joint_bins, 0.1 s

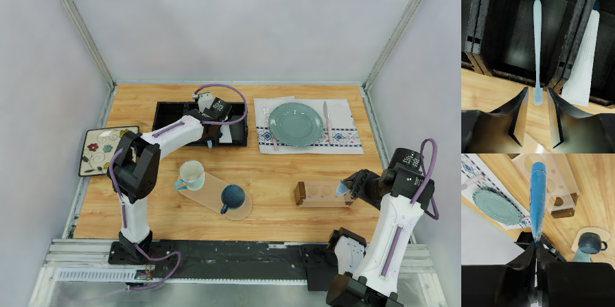R joints -28 47 59 -83 -11 96, 161 -314 214, 37 1 -93, -79 52 -31, 0. L joints -33 111 83 -31 -30 -41, 412 110 94, 63 18 -76, 27 -96 0, 27. Camera -172 10 947, 51 2 -86, 2 -100 -1

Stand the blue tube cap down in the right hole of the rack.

128 129 129 128 128 128 0 128 128 128 128 128 128 78
